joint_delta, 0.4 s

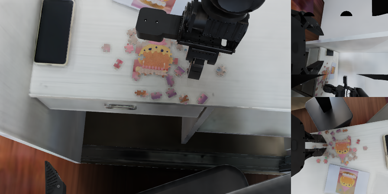R joints -90 -39 109 -104 -104 67 -19, 372 -152 32, 0 -1 -100, 88 -48 0, 20. L joints 71 9 11 -143 10 -9 -8, 267 234 157, 95 -15 -26, -16 -99 -2, 108. Camera 149 33 797, 24 -7 -97, -30 -95 0

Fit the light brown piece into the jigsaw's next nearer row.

R523505504516493480479502
